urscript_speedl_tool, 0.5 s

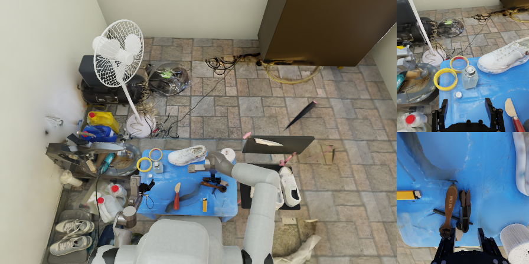R 105 1305 348, 8 100 -1, 6 1 100, 42. L -285 1216 299, 12 58 81, 99 -1 -14, 70. Camera 1410, 1 89 45, 100 -1 0

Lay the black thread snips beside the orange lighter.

speedl(in_tool([-0.010, -0.001, 0.079, -0.01, -0.02, -0.01]), a=5) # right
rq_move(103) # right
speedl(in_tool([0.000, 0.000, 0.000, 0.00, 0.00, 0.00]), a=5) # left
rq_move(0) # left
